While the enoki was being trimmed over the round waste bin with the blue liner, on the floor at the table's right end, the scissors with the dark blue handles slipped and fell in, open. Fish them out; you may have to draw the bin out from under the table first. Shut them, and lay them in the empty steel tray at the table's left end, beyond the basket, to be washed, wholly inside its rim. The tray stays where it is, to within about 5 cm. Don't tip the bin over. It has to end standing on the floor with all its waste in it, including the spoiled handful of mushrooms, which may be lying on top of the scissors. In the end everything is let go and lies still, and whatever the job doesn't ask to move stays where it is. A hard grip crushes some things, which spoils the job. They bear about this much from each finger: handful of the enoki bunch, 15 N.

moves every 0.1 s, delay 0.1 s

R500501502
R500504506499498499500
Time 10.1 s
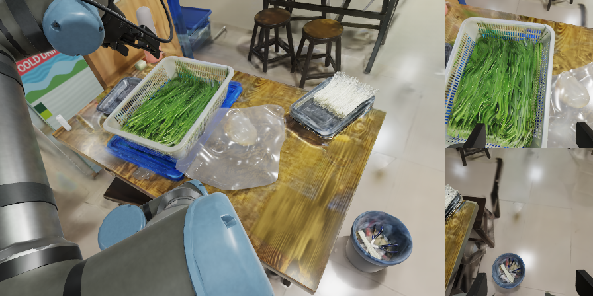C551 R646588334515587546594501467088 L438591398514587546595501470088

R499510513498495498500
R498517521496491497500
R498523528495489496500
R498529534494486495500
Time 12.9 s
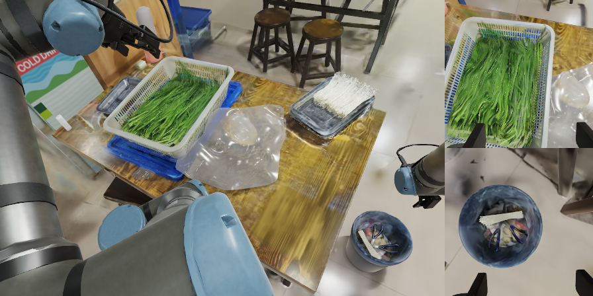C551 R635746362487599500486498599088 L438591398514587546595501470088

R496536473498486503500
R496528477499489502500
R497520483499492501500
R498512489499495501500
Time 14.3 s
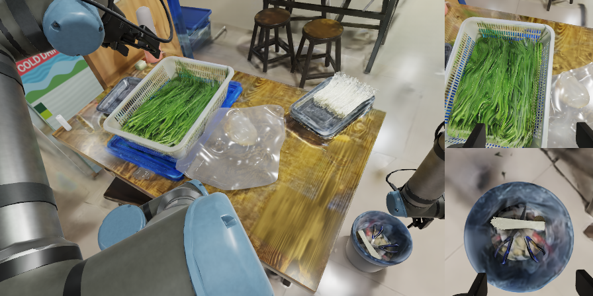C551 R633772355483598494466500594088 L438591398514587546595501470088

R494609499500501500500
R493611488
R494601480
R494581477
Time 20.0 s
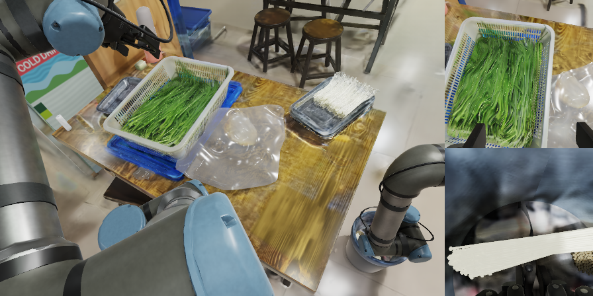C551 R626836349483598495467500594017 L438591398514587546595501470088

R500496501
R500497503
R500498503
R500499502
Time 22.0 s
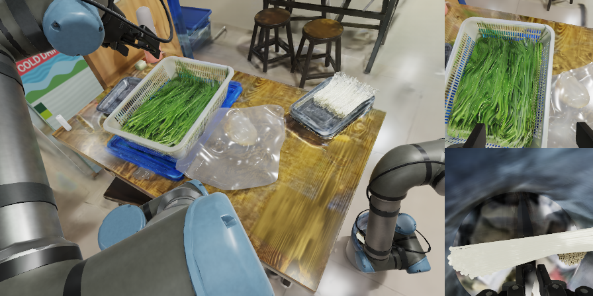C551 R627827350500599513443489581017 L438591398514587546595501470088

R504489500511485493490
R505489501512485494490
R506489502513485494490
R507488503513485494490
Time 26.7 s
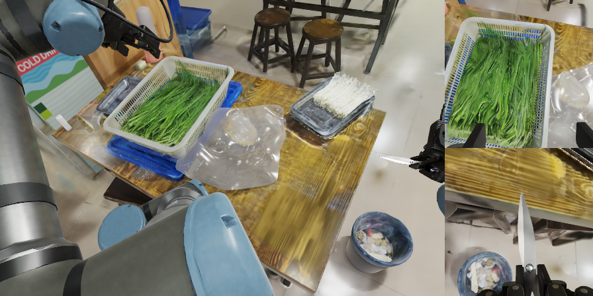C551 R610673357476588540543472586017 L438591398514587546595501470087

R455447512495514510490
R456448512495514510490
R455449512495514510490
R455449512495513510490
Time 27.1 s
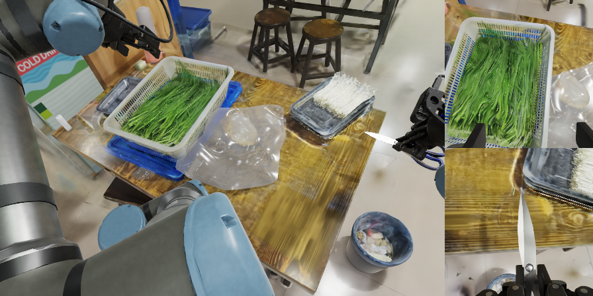C551 R594655361472588539560484578017 L438591398514587546595501470087

R455448512495513510490
R455448511494513510490
R456448512494514510490
R455448511494513510490
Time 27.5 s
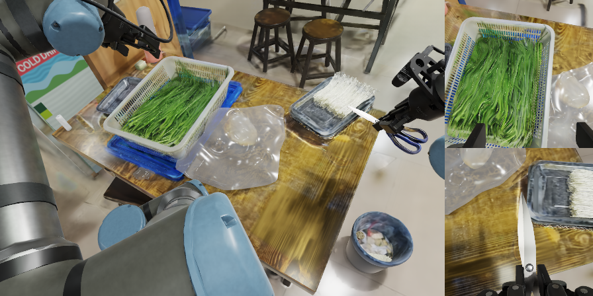C551 R578637365467587537574498568017 L438591398514587546595501470087

R471466507496509506490
R488484503498504502490
hold
hold
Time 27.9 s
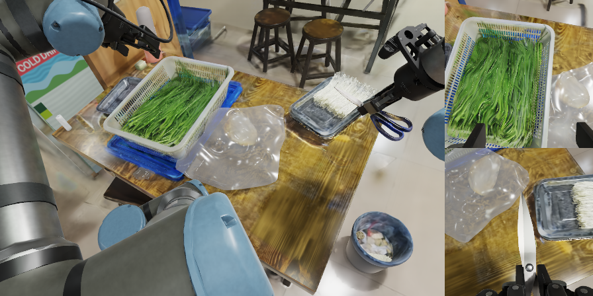C551 R569627367465586536580507560017 L438591398514587546595501470087

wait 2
L501500500
L504500502499499498500
L509500504498498496500
L514499507497497494500
L520499509496496493500
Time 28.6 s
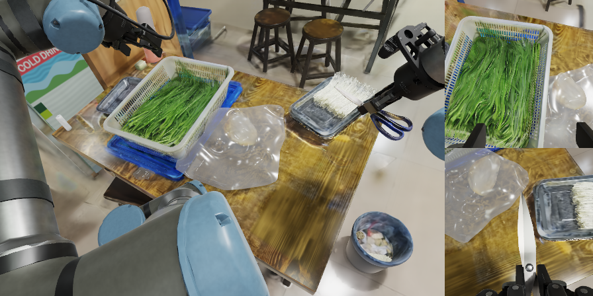C551 R569626367466586537580506560017 L440591398516588545596497471087

L526499510494495491500
L531500511492494490500
L536501512491493489500
L540502513490492489500
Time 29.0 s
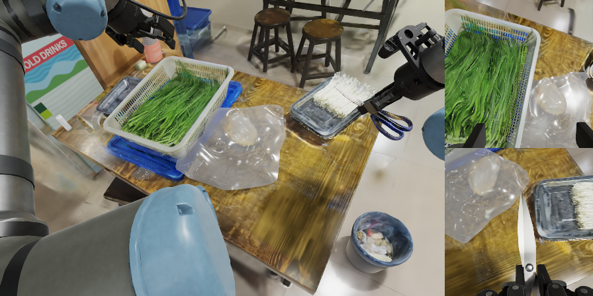C551 R569626367466586537580506560017 L450591402523589540596485478087

L546503512488491489500
L550504511487491490500
L555506509485490490500
L559508507484489491500
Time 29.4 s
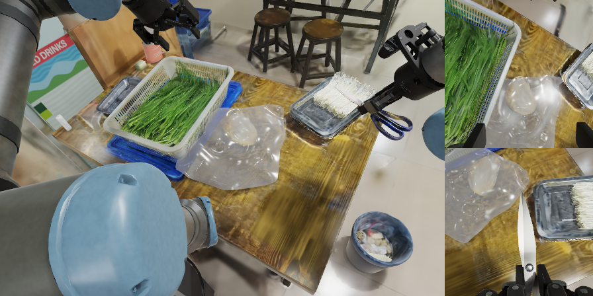C551 R569626367466586537580506560017 L466592406531590529595470492087

L564509504482489492500
L568512501482489493500
L570514497481489495500
L571516492481488497500
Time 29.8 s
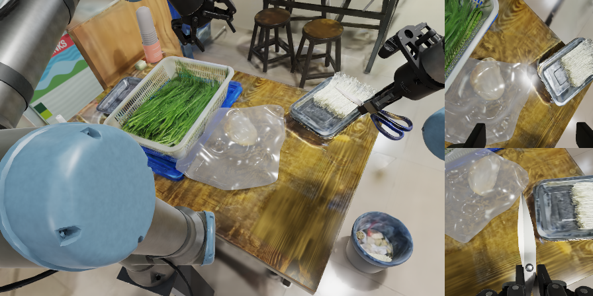C551 R569626367466586537580506560017 L489595407537592514591461513087

L572517488481488499500
L572519483481488500500
L572521479482489501500
L570522474482489503500
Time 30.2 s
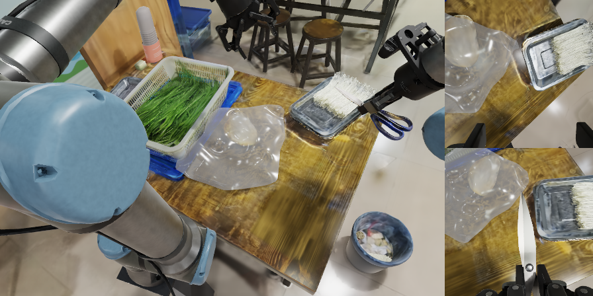C551 R569626367466586537580506560017 L515602403537593498587466535087

L568522471483489505500
L563522469484490506500
L559522468486491506500
L553522467488492507500
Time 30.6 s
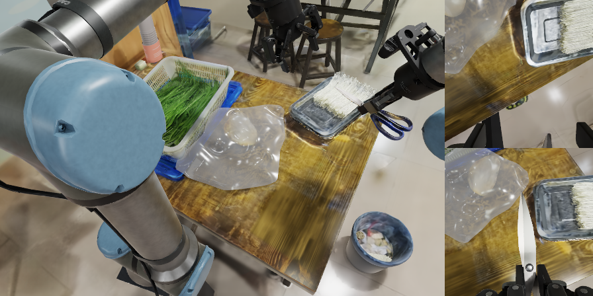C551 R569626367466586537580506560017 L539610393533593483583480552087

L548520467489492507500
L541518469491493507500
L534516472492494506500
L527513477494495505500
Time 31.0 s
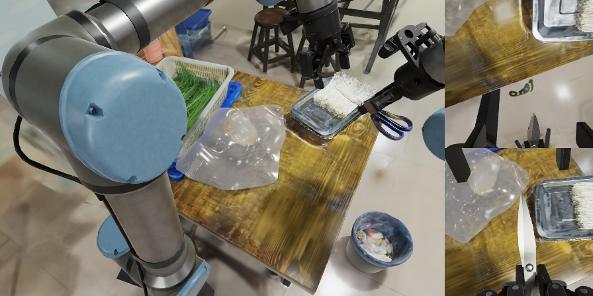C551 R569626367466586537580506560017 L555617381527593474579494561087

L519510483495497504500
L512506490497498502500
L506503495
L502501498
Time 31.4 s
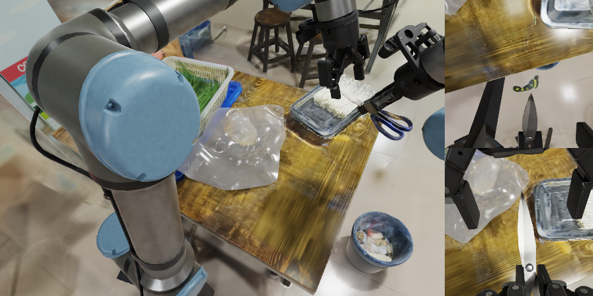C551 R569626367466586537580506560017 L562620375524592470577501564087

hold
hold
hold
L501503499500500500485
L502504498501500500485
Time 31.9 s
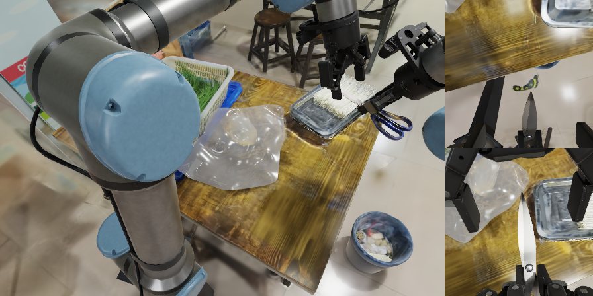C551 R569626367466586537580506560017 L562620375525592470576501565087

L502505497501500501486
L502505497
L502504498
L502504498500500500484
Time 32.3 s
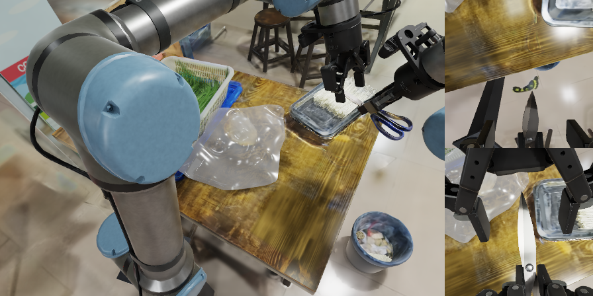C551 R569626367466586537580506560017 L563622374524593471576501565072

L501504498500500500484
L501504498500500500486
L502502498
L502502498
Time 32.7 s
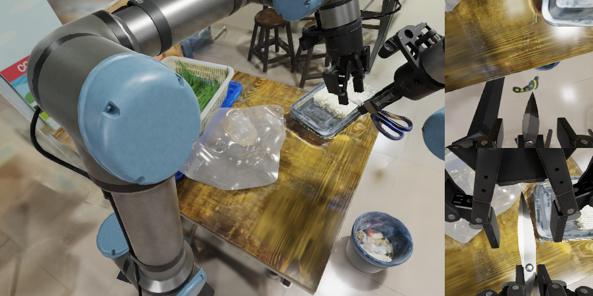C551 R569626367466586537580506560017 L564623373524593471576501565056

L501502498
L501503499
L501502499
L501502499500500500484
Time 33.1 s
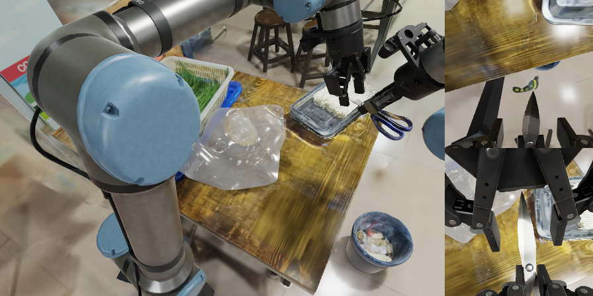C551 R569626367466586537580506560017 L564624373524593471576501565056

L501503499500500500484
L501503499500500500485
L501503499
L501503498
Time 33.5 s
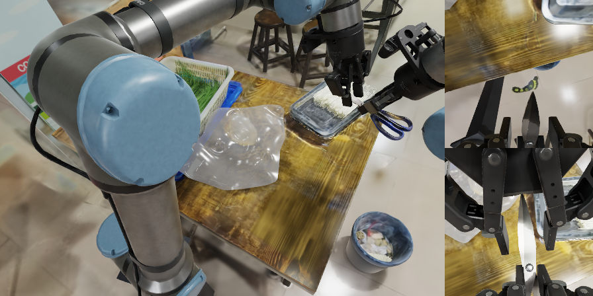C551 R569626367466586537580506560017 L564624372524593471576500565041

L501503498
L501502499
L501501500500500500460
L501501500500500500460
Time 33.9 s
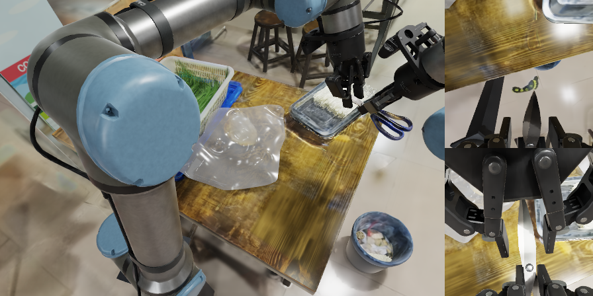C551 R569626367466586537580506560017 L565625372524593471576500565039

L501500500500500500463
L500500500500500500480
L500500500500500500483
L500500500500500500483
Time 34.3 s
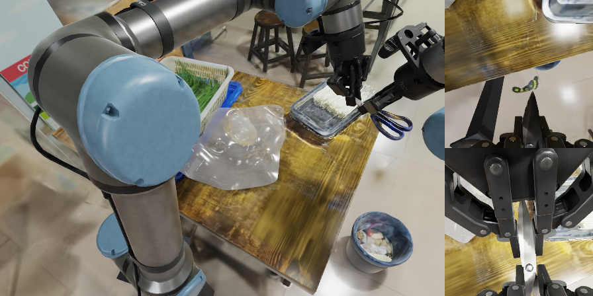C551 R569626367466586537580506560017 L565625372524593471576500565017

L500500500500500500483
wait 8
R500500500500500500514
R500500500500500500512
R500499499500500500528
R501498499500500500520
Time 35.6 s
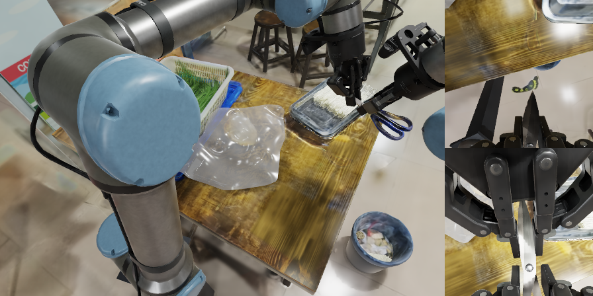C551 R569626367466586537580506560028 L565625372524593471576500565017

R504490496500500500530
R506484493500500500517
R512467487500500500528
R516457482500500500516
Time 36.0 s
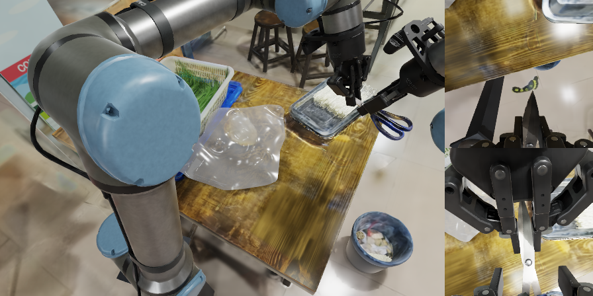C551 R571622366466586537580506560060 L565625372524593471576500565017

R520444480500500500526
R520442479500500501514
R518442482500500501512
R516445483
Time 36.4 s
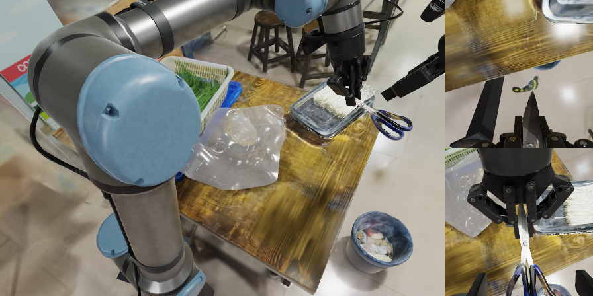C551 R577603359465586537580506560087 L565625372524593471576500565017

R509466490
R504485495
hold
hold
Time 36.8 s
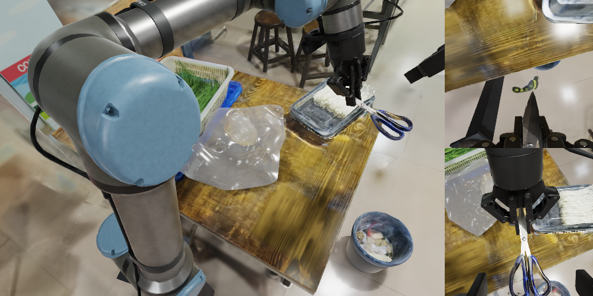C551 R580592355465586537580507560087 L565625372524593471576500565017

L498501505500499500490
L493502518500496500490
L484504538500490500490
L474506559500485499490
L461508577500480499490
L448510592499476498490
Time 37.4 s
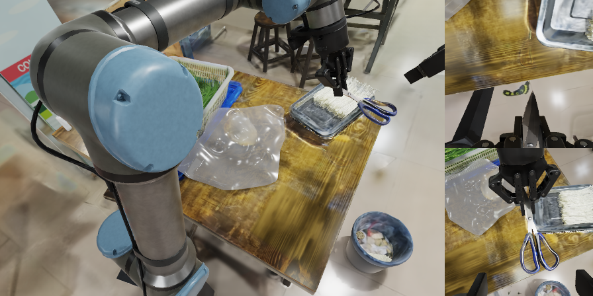C551 R580592355465586537580507560087 L558626387528593475567500574017

L432512602499471498490
L416513609499468498490
L398513611500466498490
L382514608500464497490
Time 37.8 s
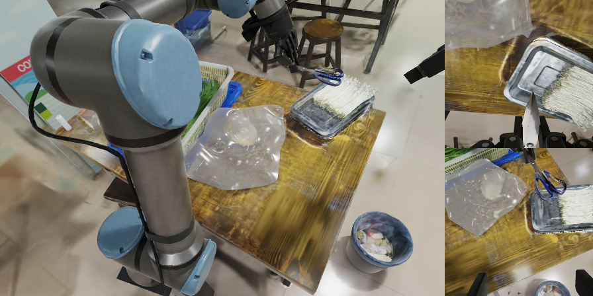C551 R580592355465586537580507560087 L533631423537592486537499593017

L419509568500476498490
L409510562500475498490
L391510562500473498490
L399509556501475498490
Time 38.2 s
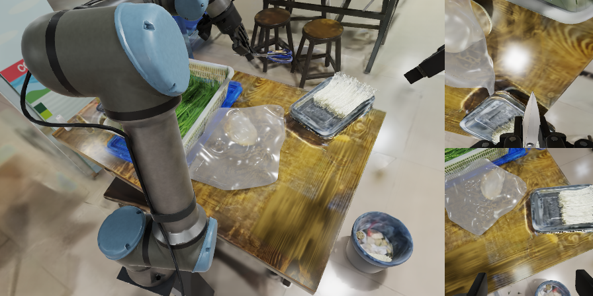C551 R580592355465586537580507560087 L499634451543591500503499600017

L395509546501475498490
L379510540501472497490
L389508535500475498490
L390509523500476498490
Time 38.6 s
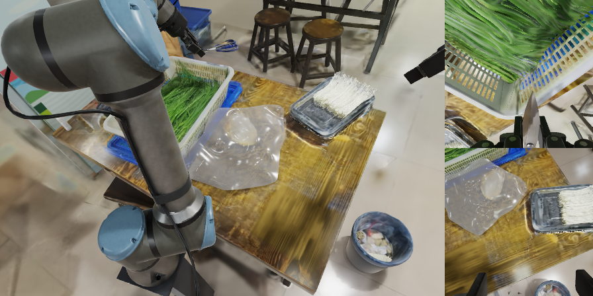C551 R580592355465586537580507560087 L456638469542589516468498595017

L380509515501474498490
L390508513501476498490
L397508502501478498490
L392508495501477498490
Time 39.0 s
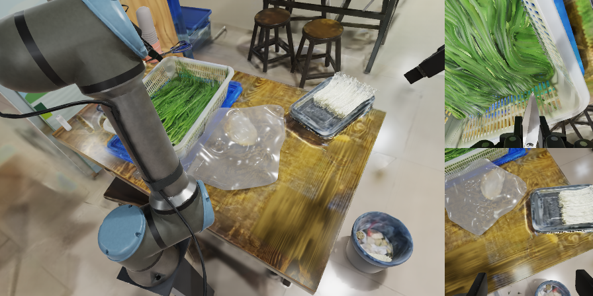C551 R580592355465586537580507560087 L418641474538588528443499582017

L355509487502470498490
L374509479502473497490
L393508475502477498490
L414507475501481498490
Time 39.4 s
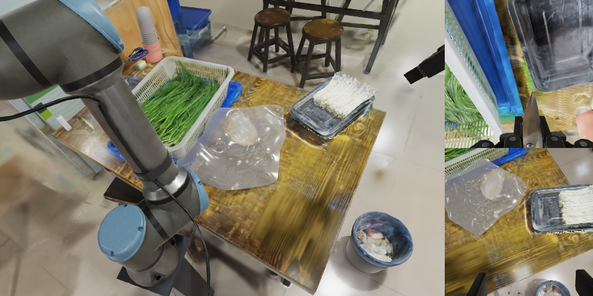C551 R580592355465586537580507560087 L374644469529586541420499559017

L437504479501486499490
L462502486500492499490
L484501494500497500490
L496500499
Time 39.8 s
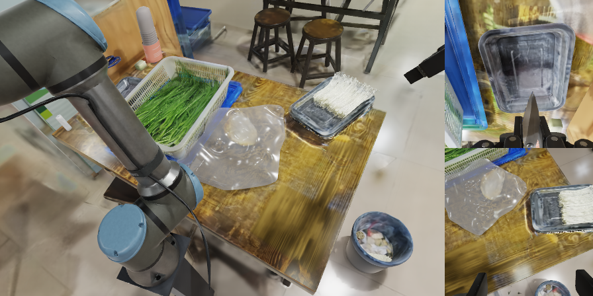C551 R580592355465586537580507560087 L353645463524586546411500546017

hold
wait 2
L499509504
L499534513500499500490
L502567523
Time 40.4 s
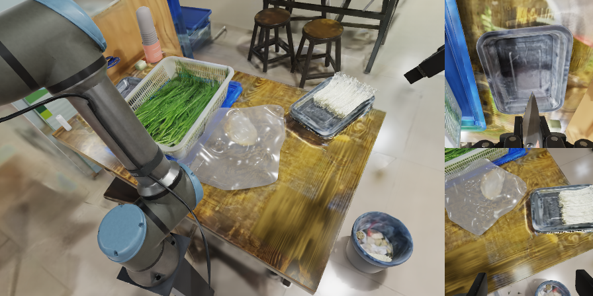C551 R580592355465586537580507560087 L352647463523586546411499546017

L507593528500498500490
L513600526500498500490
L516590520
L514563511
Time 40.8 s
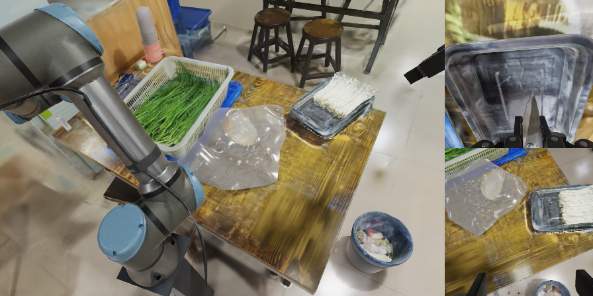C551 R580592355465586537580507560087 L354678473522586547410499544017

L508530504
L503508500
hold
hold
